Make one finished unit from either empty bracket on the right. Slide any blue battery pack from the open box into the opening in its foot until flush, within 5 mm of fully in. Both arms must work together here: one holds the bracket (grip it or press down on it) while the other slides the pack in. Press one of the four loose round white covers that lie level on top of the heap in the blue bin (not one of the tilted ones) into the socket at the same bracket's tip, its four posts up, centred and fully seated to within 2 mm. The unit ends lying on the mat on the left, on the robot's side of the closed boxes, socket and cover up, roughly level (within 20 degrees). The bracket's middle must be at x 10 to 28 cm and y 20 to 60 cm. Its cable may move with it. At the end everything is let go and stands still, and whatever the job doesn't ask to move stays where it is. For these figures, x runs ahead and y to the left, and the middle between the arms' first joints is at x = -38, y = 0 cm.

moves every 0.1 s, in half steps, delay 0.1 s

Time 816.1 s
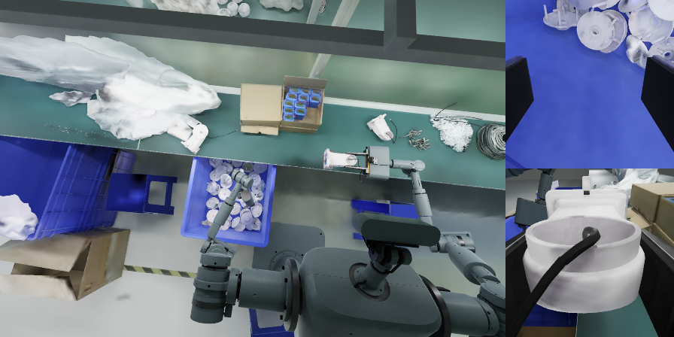C580 R612741302402513512512501599057e699731206 L493806252517592464470540587069e450742202

L495502493
hold
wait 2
L499510510502496502500e502500498
L495536539511488505500e510502503
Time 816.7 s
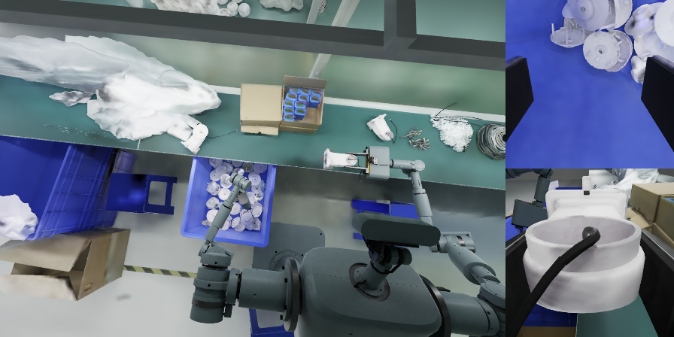C580 R612741302402513512512501599057e699731206 L492807253517592465468539586069e449742199

L486566572518482512500e521504506
L477586593522478518500e530506513
L470592606528476519500e536506514
L463588599528480519500e536506512
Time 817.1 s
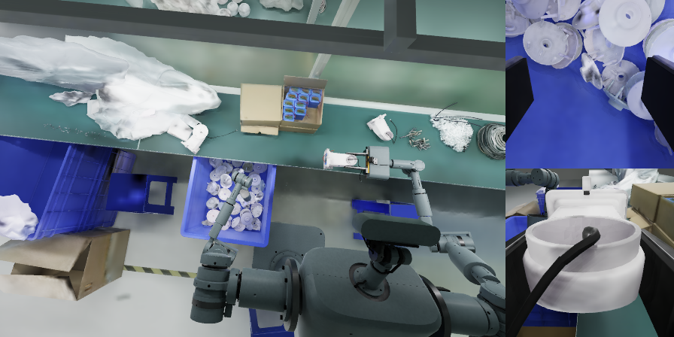C580 R612741302402513512512501599057e699731206 L488825272510598485451518585069e454743201

L463574583524486517500e532504514
L471554562518492514500e526502513
L482532534509498509500e517502508
L493512513e506500503
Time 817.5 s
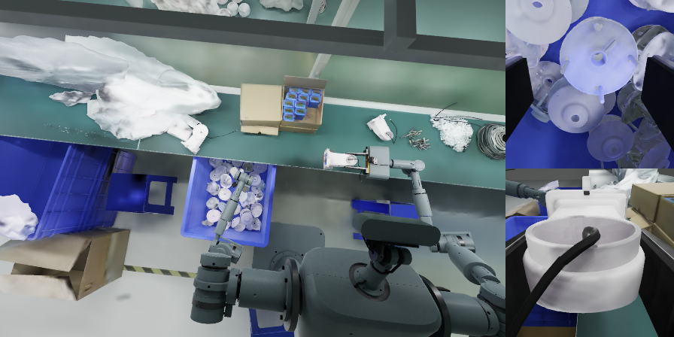C580 R612741302402513512512501599057e699731206 L481837286501600499444501583069e459744203

hold
hold
hold
hold
R487500506500500504490e492502503
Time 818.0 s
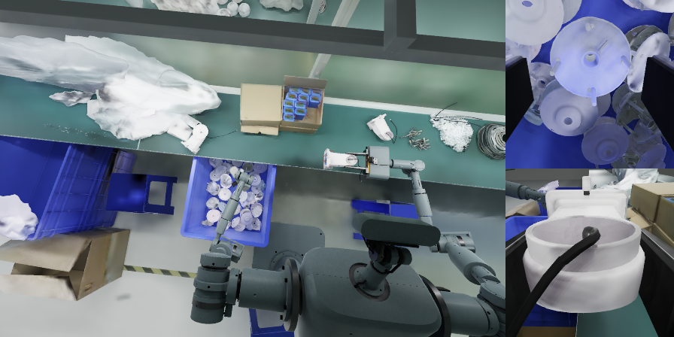C580 R612741302402513512512501599057e698731207 L481837287500600499444500583069e460744204

R450500524501504512490e473506513
R402504544500510520490e451508526
R359514555499512522490e430508536
R329528554496514519490e413504547
